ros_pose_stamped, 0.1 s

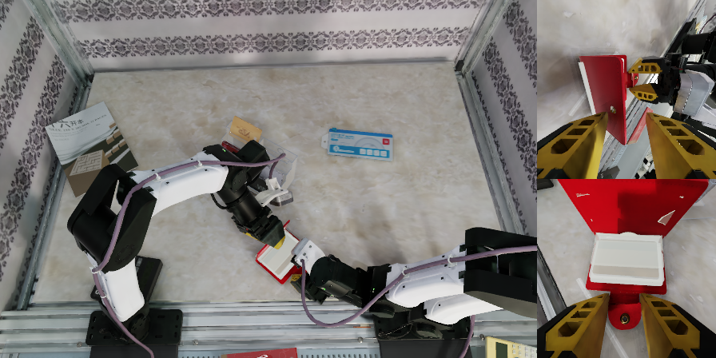R 118 -60 16, 46 56 -69, 78 -63 0, 37. L 164 9 85, -45 -49 -75, -51 -54 67, 44. Camera -159 -12 942, 49 2 -87, -1 -100 -4
right_pose: {position: {x: 0.1179, y: -0.0597, z: 0.0162}, orientation: {x: -0.831, y: -0.395, z: -0.355, w: 0.168}}
right_gripper: {position: 0.0369}
left_pose: {position: {x: 0.1638, y: 0.0092, z: 0.0852}, orientation: {x: 0.868, y: -0.345, z: -0.128, w: 0.333}}
left_gripper: {position: 0.0445}

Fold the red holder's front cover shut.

right_gripper: {position: 0.0267}
left_pose: {position: {x: 0.1565, y: 0.0127, z: 0.0803}, orientation: {x: 0.871, y: -0.337, z: -0.136, w: 0.330}}
left_gripper: {position: 0.0378}
